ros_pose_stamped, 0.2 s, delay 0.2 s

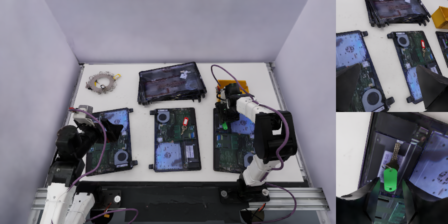R 334 -281 37, 34 4 -94, 15 -99 1, 39. L 233 220 233, 88 -39 -28, -28 -89 35, 94. Camera -165 -11 950, 53 0 -85, -4 -100 -3
right_pose: {position: {x: 0.3340, y: -0.2810, z: 0.0368}, orientation: {x: -0.982, y: -0.074, z: -0.171, w: 0.008}}
right_gripper: {position: 0.0389}
left_pose: {position: {x: 0.2331, y: 0.2199, z: 0.2328}, orientation: {x: 0.801, y: -0.019, z: 0.553, w: 0.229}}
left_gripper: {position: 0.0942}

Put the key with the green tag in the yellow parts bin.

right_pose: {position: {x: 0.3307, y: -0.2808, z: 0.0292}, orientation: {x: -0.983, y: -0.066, z: -0.172, w: 0.010}}
right_gripper: {position: 0.0376}
left_pose: {position: {x: 0.2331, y: 0.2199, z: 0.2329}, orientation: {x: 0.800, y: -0.019, z: 0.554, w: 0.229}}
